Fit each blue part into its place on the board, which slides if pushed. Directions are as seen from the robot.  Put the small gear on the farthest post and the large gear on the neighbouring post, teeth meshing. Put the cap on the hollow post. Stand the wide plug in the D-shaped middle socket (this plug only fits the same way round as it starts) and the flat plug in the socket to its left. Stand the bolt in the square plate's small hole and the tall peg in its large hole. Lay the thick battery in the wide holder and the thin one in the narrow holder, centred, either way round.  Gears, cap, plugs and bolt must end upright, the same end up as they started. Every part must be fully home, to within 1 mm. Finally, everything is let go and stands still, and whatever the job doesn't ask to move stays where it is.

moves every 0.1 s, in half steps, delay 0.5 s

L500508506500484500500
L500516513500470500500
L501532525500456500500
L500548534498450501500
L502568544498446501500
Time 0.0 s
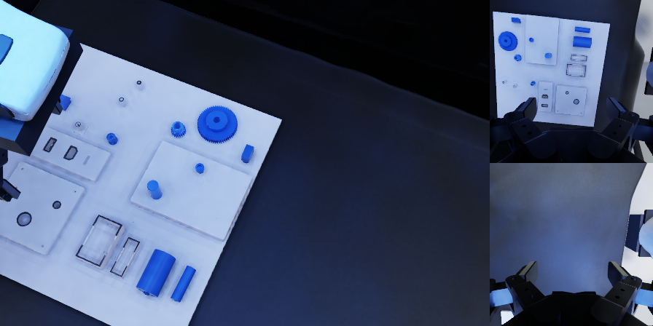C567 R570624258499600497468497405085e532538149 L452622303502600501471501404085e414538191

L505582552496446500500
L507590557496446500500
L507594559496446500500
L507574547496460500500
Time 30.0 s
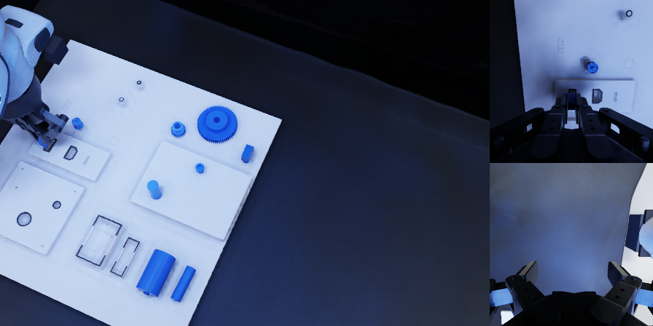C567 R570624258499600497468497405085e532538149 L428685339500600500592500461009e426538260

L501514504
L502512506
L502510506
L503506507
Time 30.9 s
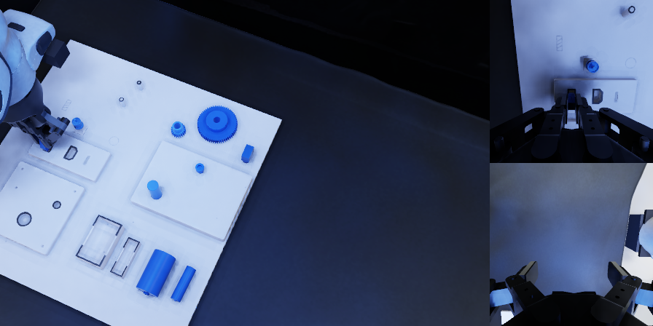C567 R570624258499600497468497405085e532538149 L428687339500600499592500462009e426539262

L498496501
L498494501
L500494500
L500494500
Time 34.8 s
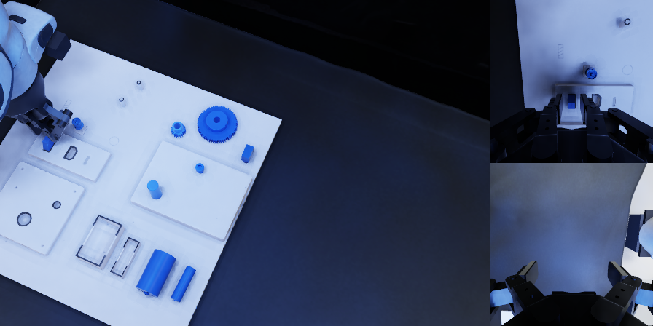C567 R570624258499600497468497405085e532538149 L431682341500600502592501462023e427538259

L584486479
L583486482
L582486486
L587488486
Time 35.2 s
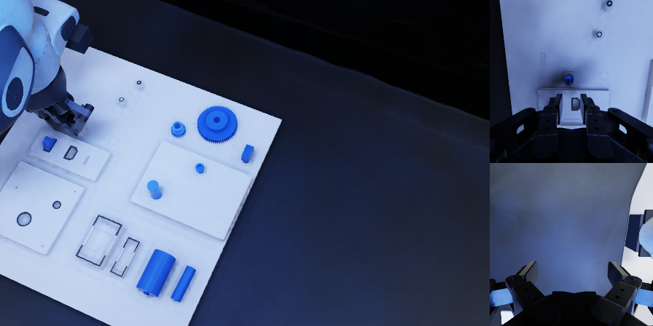C567 R570624258499600497468497405085e532538149 L442681340500600502592501462023e430537257

L589490488
L586494491
L586496491494500500500
L589498492494500500500
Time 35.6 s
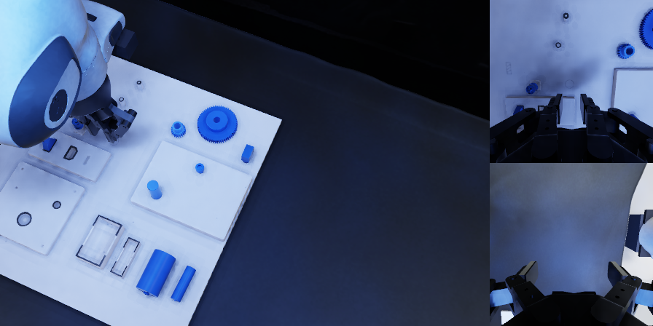C567 R570624258499600497468497405085e532538149 L457680338500600502592500462023e434537257

L585500493494500502500
L587500493493500503500
L590500494493500503500
L580500496493500503500
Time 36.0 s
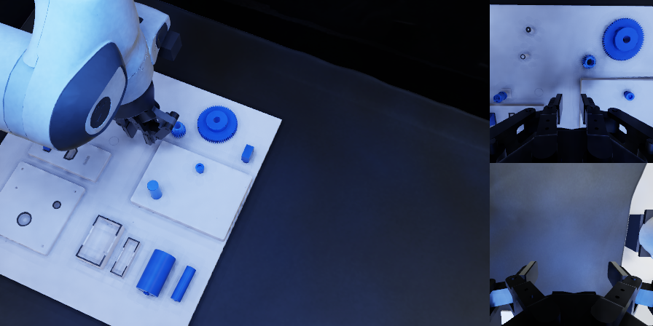C567 R570624258499600497468497405085e532538149 L471679337501600502592500461023e437538257

L578500496494500502500
L570500497495500504500
L557498498495500504500
L548500497493500505500
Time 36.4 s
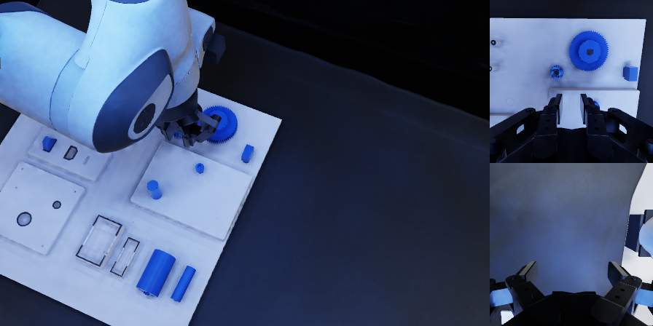C567 R570624258499600497468497405085e532538149 L485679335502600502592499461023e441539258

L540502498493500503500
L532502499493500503500
L525502499494500502500
L519504499495500504500
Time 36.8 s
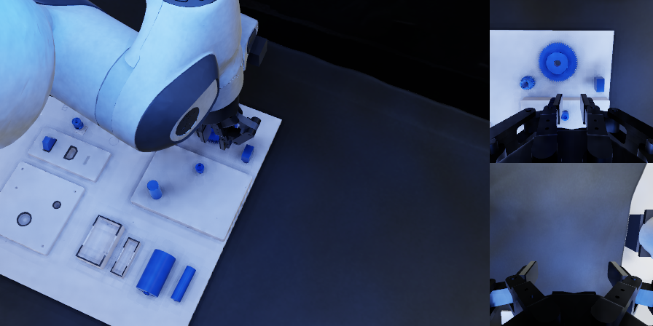C567 R570624258499600497468497405085e532538149 L496679335502600502592499461023e445541260

L516506498495500504500
L514508497495500504500
L512508498495500504500
L508508499495500504500
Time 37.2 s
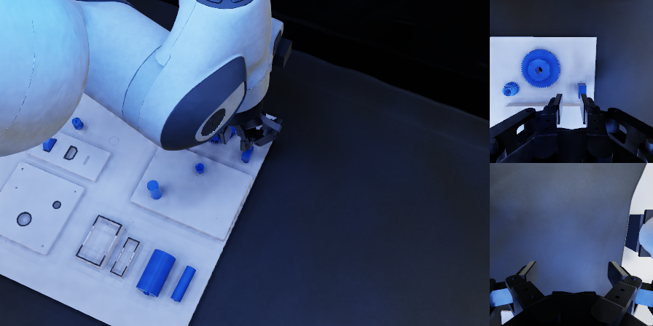C567 R570624258499600497468497405085e532538149 L501680335502600502592499461023e447542261

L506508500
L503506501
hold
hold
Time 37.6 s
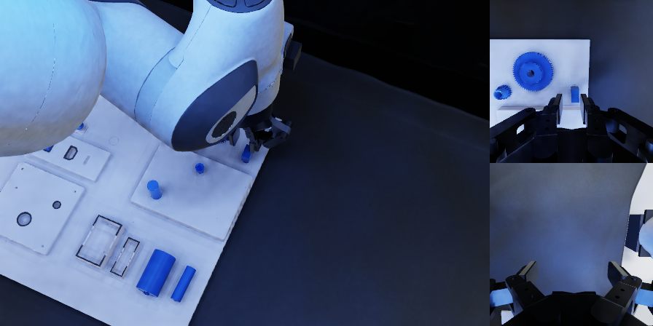C567 R570624258499600497468497405085e532538149 L503681334501600502592499461023e448543263

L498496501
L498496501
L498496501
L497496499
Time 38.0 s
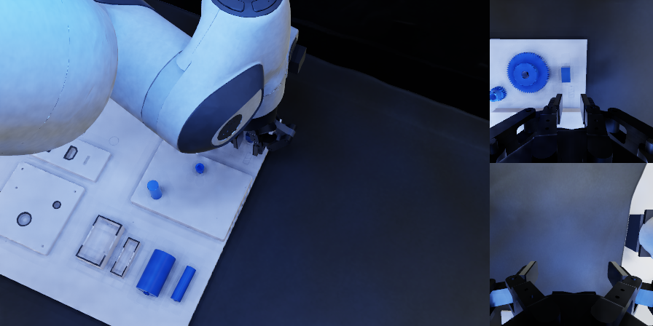C567 R570624258499600497468497405085e532538149 L504683334501600501592500461023e449544263

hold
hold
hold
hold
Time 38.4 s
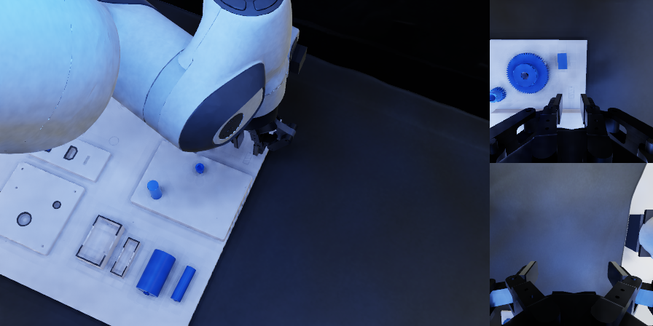C567 R570624258499600497468497405085e532538149 L504682335500600501592500461023e449544264

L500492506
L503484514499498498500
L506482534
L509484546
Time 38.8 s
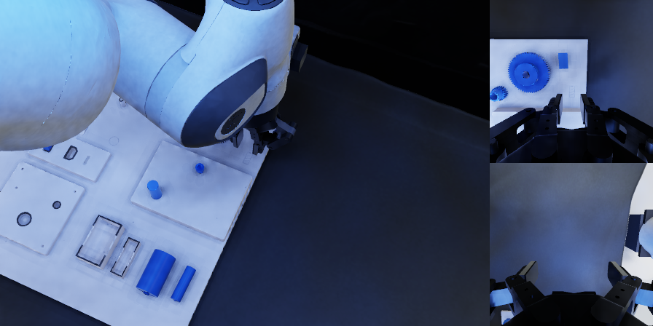C567 R570624258499600497468497405085e532538149 L504682335500600500592500461023e449544264

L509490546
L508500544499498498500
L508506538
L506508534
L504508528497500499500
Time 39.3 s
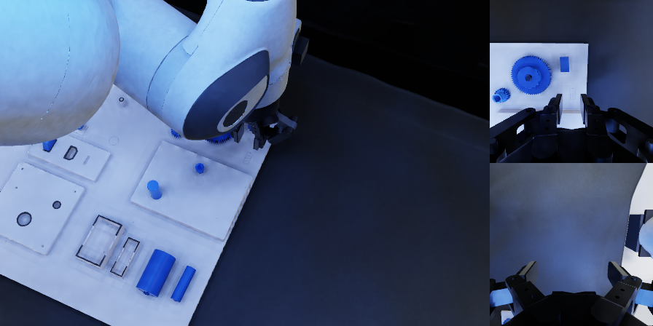C567 R570624258499600497468497405085e532538149 L505679339500600500593500462023e449545265

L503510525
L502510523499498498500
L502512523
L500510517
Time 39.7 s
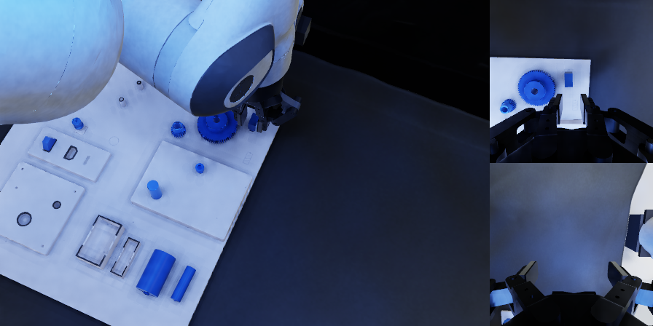C567 R570624258499600497468497405085e532538149 L506680344500600500593500463023e450547267

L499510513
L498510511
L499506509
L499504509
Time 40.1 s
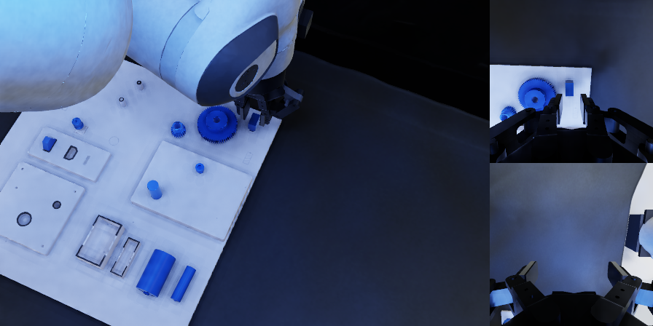C567 R570624258499600497468497405085e532538149 L507681346500600500593500464023e451548269

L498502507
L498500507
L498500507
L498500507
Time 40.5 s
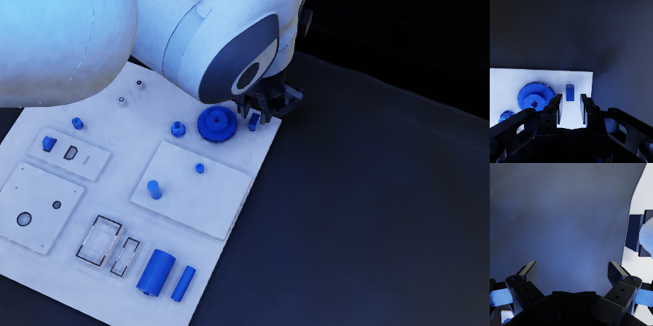C567 R570624258499600497468497405085e532538149 L507682347500600499593500464023e451549270

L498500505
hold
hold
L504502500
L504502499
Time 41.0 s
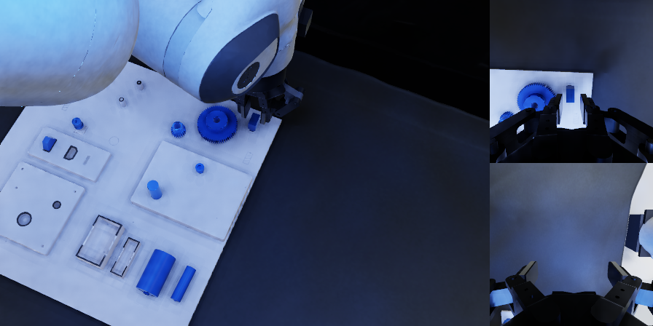C567 R570624258499600497468497405085e532538149 L506682347500600500594500465023e451550271

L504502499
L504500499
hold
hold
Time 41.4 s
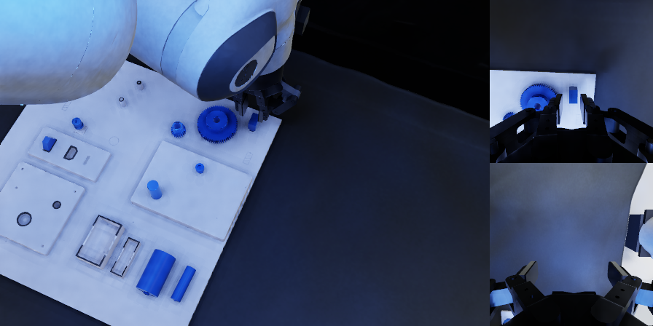C567 R570624258499600497468497405085e532538149 L506682348500600500593500464023e451550271

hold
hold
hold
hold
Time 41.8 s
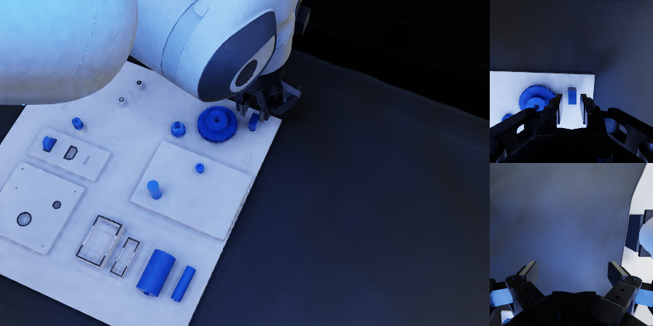C567 R570624258499600497468497405085e532538149 L506682348501600500593499464023e451550271

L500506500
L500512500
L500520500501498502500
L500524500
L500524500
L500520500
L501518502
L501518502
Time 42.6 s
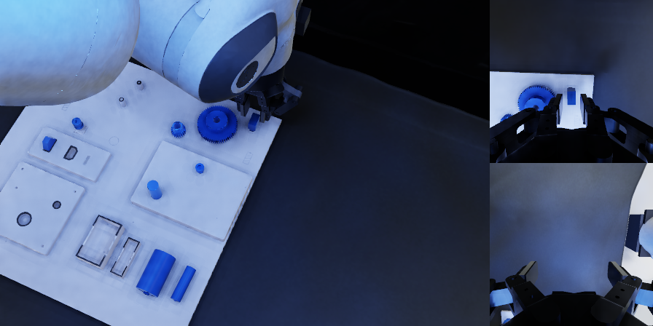C567 R570624258499600497468497405085e532538149 L507684348501600500593499464023e452550271

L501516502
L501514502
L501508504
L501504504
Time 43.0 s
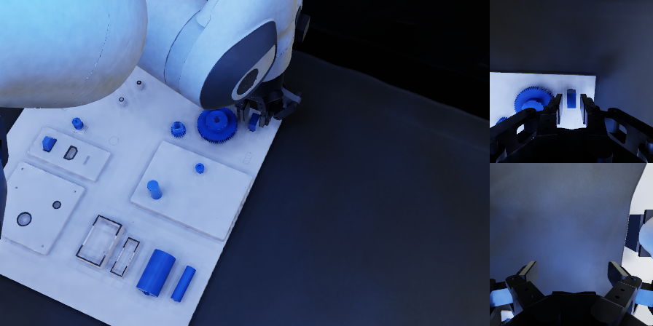C567 R570624258499600497468497405085e532538149 L506687347500600500593499464023e453552272

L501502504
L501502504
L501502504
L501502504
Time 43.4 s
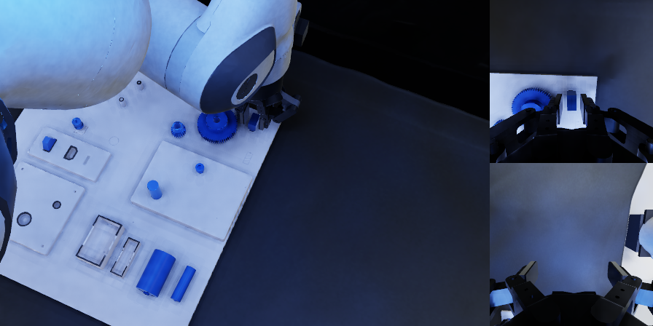C567 R570624258499600497468497405085e532538149 L506688347500600500593499464023e453552273

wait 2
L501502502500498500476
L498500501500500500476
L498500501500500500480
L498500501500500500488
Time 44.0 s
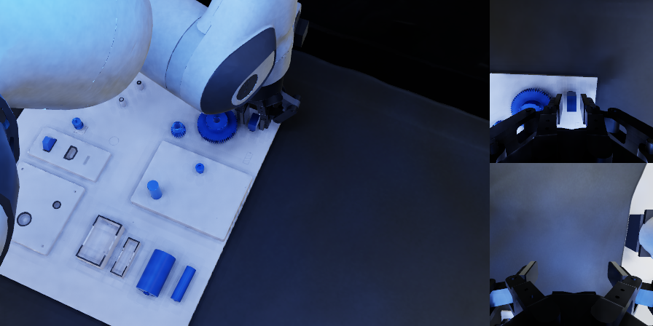C567 R570624258499600497468497405085e532538149 L507688348501600500594499465023e453553273

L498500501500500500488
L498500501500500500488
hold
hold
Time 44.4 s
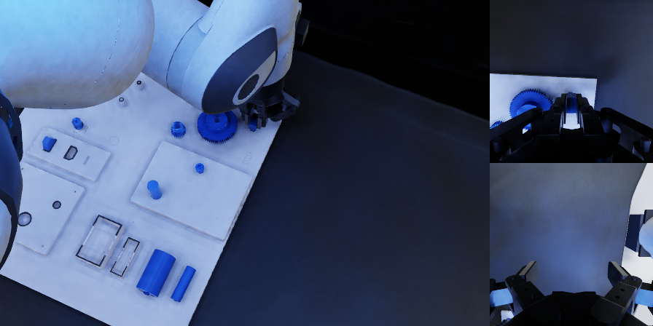C567 R570624258499600497468497405085e532538149 L507689348501600500594499466012e453553273

hold
hold
hold
L500504500
L499504498
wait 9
L499490498
L499476498
L497460499
L497444497
L476428492500502500490
L454414485
L424426475496504501490
L404442466496506501490
L399458459496506501490
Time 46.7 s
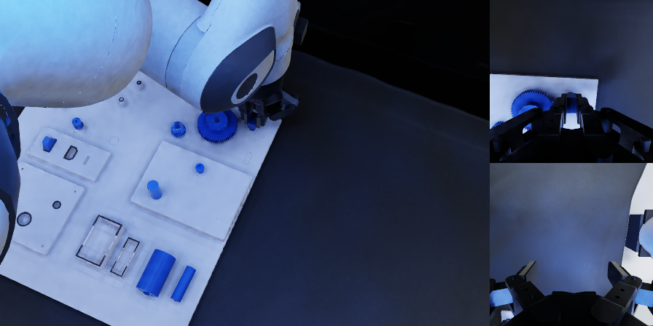C567 R570624258499600497468497405085e532538149 L506687349501600501594499466012e452552272

L398470455496504501490
L400474456
L403474459
L400474463499504496490
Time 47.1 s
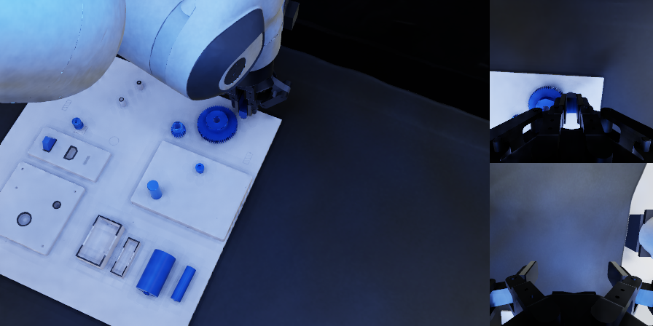C567 R570624258499600497468497405085e532538149 L498680349500600501594500466012e448548269

L400472463
L401472465
L403472464
L403472464500504496490
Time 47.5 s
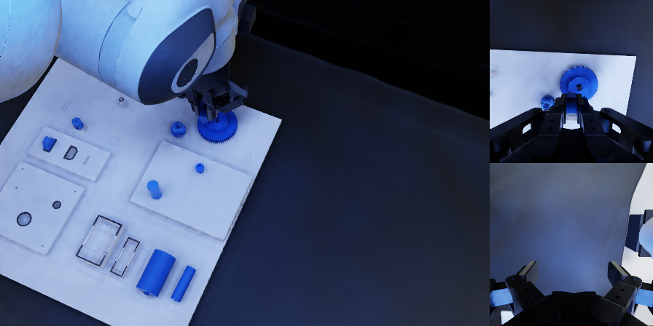C567 R570624258499600497468497405085e532538149 L483680346498600500594501465012e442543265

L407474463
L407474463
L407474464
L414476466
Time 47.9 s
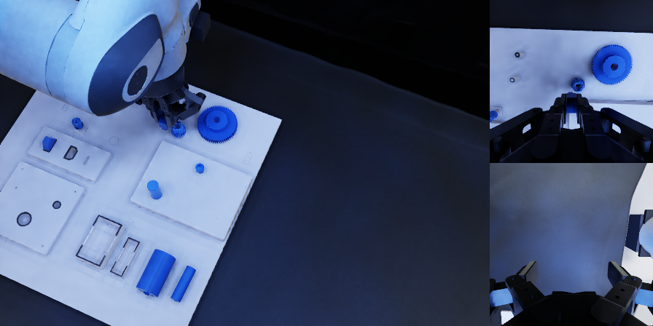C567 R570624258499600497468497405085e532538149 L470680343498600499593501464012e438541262

L420478468
L427480470502502495490
L441482473502502495490
L454490475500502496490
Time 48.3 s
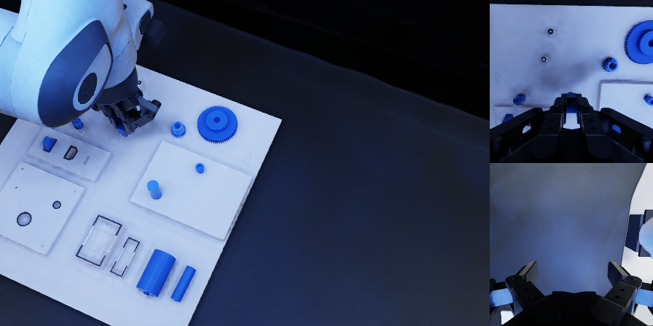C567 R570624258499600497468497405085e532538149 L454680340498600499593502463012e434538258

L466496479500502494490
L476500481500502494490
L482500486502502495490
L487502488
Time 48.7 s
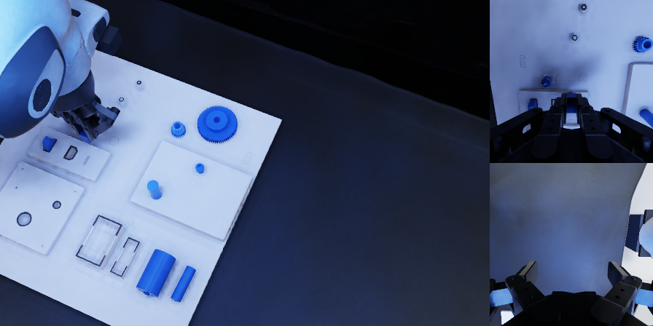C567 R570624258499600497468497405085e532538149 L443680338498600499593502462012e431537256

L492506490
L495508491
L495510493
L494510496
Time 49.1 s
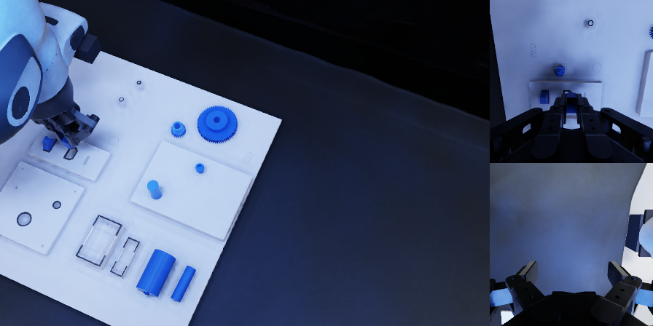C567 R570624258499600497468497405085e532538149 L439681336498600499592501461012e430537256

L494510496
L495504498
L497498497
L497494497
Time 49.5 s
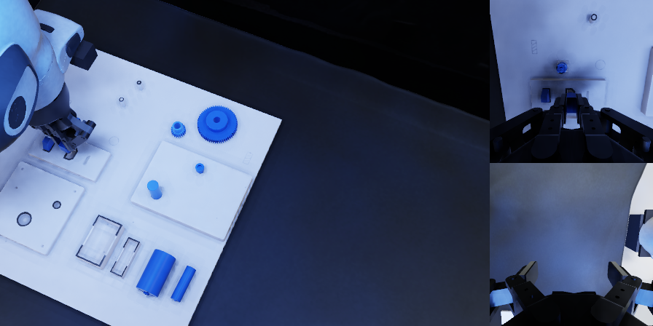C567 R570624258499600497468497405085e532538149 L438684335498600500592501461012e429537257

L497492499
L497492499
L497492497
L497492497
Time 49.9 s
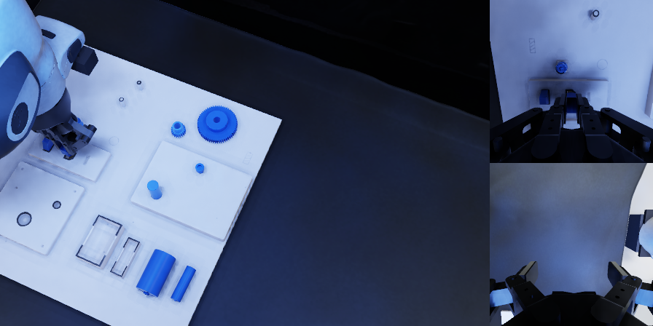C567 R570624258499600497468497405085e532538149 L438686335498600500592501461012e429538258

L501492497
L503492497
L505492496
L505492496
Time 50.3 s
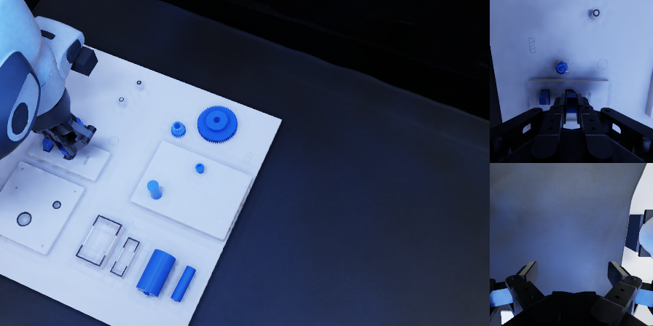C567 R570624258499600497468497405085e532538149 L437686335499600500592501461012e429538259

L502494495
L500496496
hold
hold
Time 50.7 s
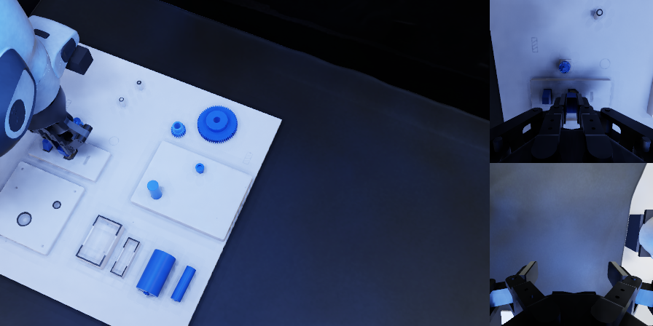C567 R570624258499600497468497405085e532538149 L437685335500600500592500461012e429538258

hold
hold
hold
L501504502498502501490
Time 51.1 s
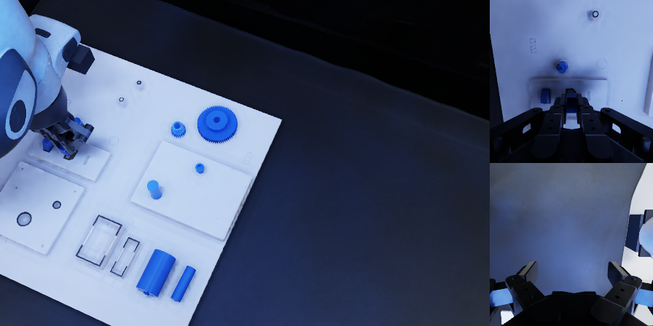C567 R570624258499600497468497405085e532538149 L437684335500600500592500461012e430537257

L500508504
L500510504
L500512504
L500514504
L500516504
L500518504
L500520504
L500520506
L500518506
L501516508
L502514510
L502514510
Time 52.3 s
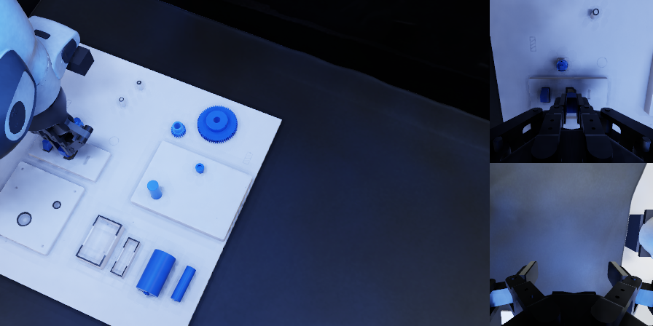C567 R570624258499600497468497405085e532538149 L437685334500600500592500461012e430537258

L502514510
L500512511
L500510513
L502508510
